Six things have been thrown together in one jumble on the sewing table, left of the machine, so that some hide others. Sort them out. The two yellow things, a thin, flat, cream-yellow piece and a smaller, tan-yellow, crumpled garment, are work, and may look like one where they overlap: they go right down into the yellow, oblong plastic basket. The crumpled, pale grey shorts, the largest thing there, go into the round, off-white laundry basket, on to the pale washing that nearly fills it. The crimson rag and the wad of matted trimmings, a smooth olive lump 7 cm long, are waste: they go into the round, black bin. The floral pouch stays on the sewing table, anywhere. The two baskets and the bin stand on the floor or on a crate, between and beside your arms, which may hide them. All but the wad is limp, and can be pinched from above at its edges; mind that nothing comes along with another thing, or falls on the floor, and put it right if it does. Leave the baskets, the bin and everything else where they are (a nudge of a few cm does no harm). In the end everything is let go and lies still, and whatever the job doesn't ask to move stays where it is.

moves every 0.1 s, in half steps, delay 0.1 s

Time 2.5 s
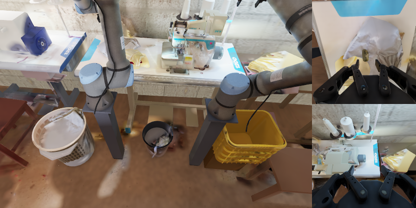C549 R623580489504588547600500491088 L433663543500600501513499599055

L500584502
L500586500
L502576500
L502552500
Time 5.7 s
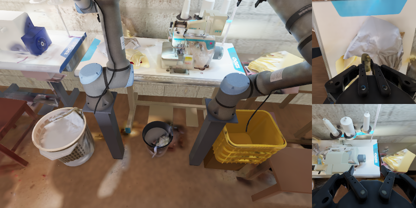C549 R623580489504588547600500491088 L435661540500600500513500599019

L548512403500500502490
L562514374
L565516365502500504490
L569516357502502504490
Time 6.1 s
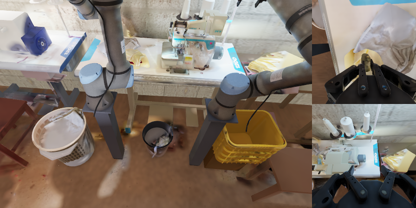C549 R623580489504588547600500491088 L443663522499600500513500599019

L569518357
L569520357500502504490
L569520357500500506490
L569522359502500506490
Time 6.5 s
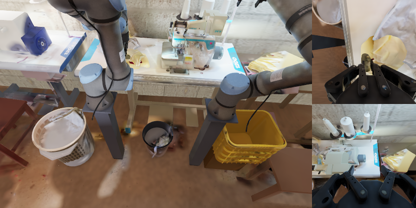C549 R623580489504588547600500491088 L457667493496600501514500599019

L569524357502500506490
L571532359502502506490
L571536361500502506490
L575554371500502506490
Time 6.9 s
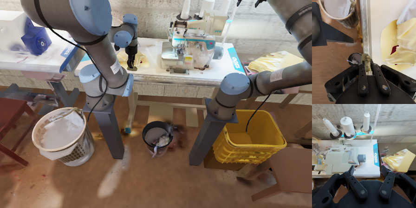C549 R623580489504588547600500491088 L471672466492600502515499599019

L576564379501502508490
L575592397501502508490
L572606409503502508490
L564630432502502506490
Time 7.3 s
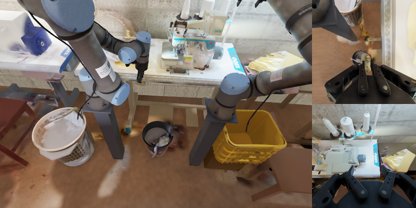C549 R623580489504588547600500491088 L483684449489599503516499599019

L557638446502502506490
L544650465502502504490
L538654471504502502490
L531658478508502499490
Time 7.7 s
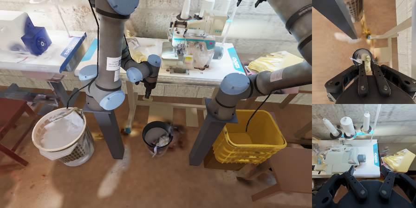C549 R623580489504588547600500491088 L493710440486599505517497598019

L527658478508502499490
L523658480508504501490
L519658481508504501490
L517658483510504501490
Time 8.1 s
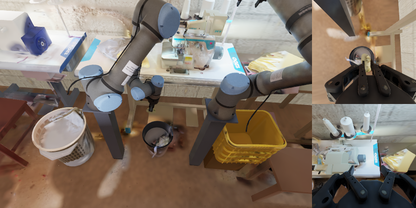C549 R623580489504588547600500491088 L499739436486599510519492598019

L515658485512502501490
L513652489512502501490
L509644489512502503490
L508630493510502503490
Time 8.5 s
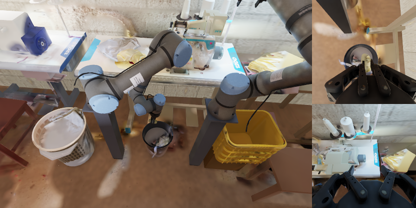C549 R623580489504588547600500491088 L502768434486597518521485597019

L508622493510502503490
L506610498510502501490
L504602498510502501490
L502590500508502503490
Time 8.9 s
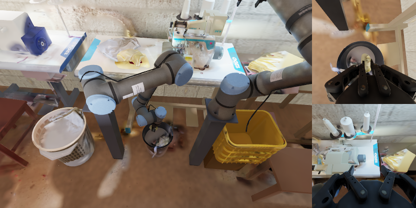C549 R623580489504588547600500491088 L504792433485596525522478595019

L502584500506502504490
L500576500506502504490
L500572500506500502490
L498566500506500502490
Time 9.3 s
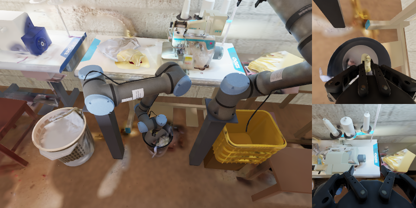C549 R623580489504588547600500491088 L505807434484594530524474594019

L498562500506500502490
L498554502504502504490
L498546502504502504490
L498526500502502502538
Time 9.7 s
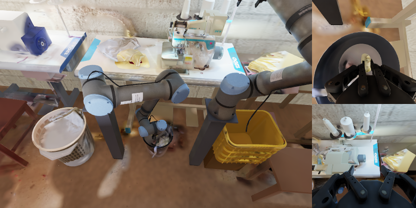C549 R623580489504588547600500491088 L505816434483593533524472593019

L496510498502500500538
L498502498500500500538
L496502498500500500528
L496502498500500500515
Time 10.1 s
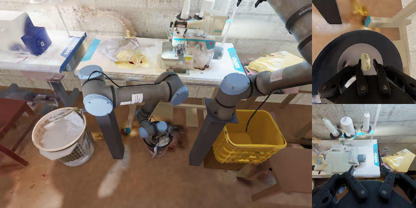C549 R623580489504588547600500491088 L505818434483593533525471593055

L496500498
hold
hold
hold
